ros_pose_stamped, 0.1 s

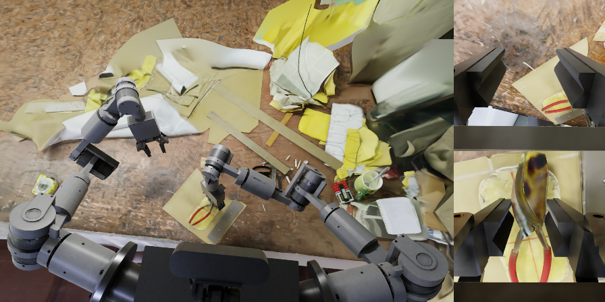R 285 56 36, 0 -1 -100, -67 -74 1, 29. L 424 300 195, -15 -10 -98, 39 -92 3, 46. Camera -42 -5 1257, 42 2 -91, 10 -100 2
right_pose: {position: {x: 0.2854, y: 0.0562, z: 0.0361}, orientation: {x: 0.933, y: -0.359, z: 0.003, w: 0.004}}
right_gripper: {position: 0.0290}
left_pose: {position: {x: 0.4241, y: 0.2997, z: 0.1946}, orientation: {x: 0.976, y: 0.195, z: -0.086, w: 0.035}}
left_gripper: {position: 0.0458}

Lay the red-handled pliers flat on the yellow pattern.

right_pose: {position: {x: 0.2854, y: 0.0561, z: 0.0277}, orientation: {x: 0.933, y: -0.359, z: 0.001, w: 0.003}}
right_gripper: {position: 0.0174}
left_pose: {position: {x: 0.4258, y: 0.3012, z: 0.1961}, orientation: {x: 0.977, y: 0.193, z: -0.085, w: 0.035}}
left_gripper: {position: 0.0448}
